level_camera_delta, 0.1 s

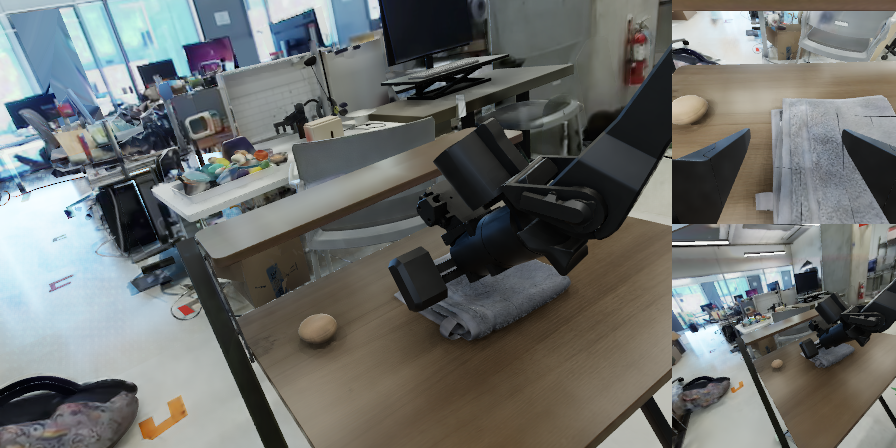R 77 298 483, -35 58 73, 90 -1 44, 84. Camera 372, -8 40 91, 98 21 0

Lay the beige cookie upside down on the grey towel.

R444499482511478507502
